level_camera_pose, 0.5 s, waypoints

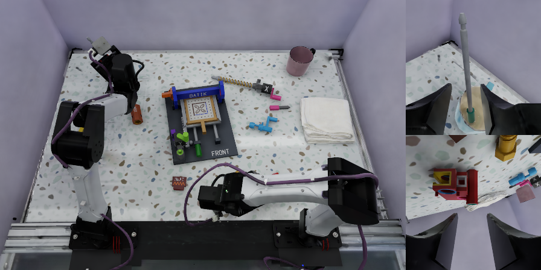R 170 861 305, 30 82 48, -47 -31 83, 47. L -324 785 721, -61 9 79, 75 -26 61, 44. Camera 949, 0 88 48, 100 0 0
R543715326530582548453469583047 L419696430439509579575474561044

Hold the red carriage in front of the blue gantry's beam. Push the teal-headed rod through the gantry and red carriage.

R543715326530583548453469583047 L417694433437505578574471561044
